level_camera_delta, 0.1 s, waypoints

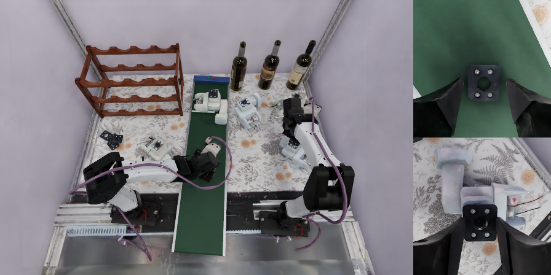R 384 841 465, 56 76 34, 69 -19 -70, 43. L -9 931 357, 35 77 53, 83 0 -55, 60. Camera 987, 0 88 48, 100 0 0

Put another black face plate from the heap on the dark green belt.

R498509497498498502493 L499501499500501500500
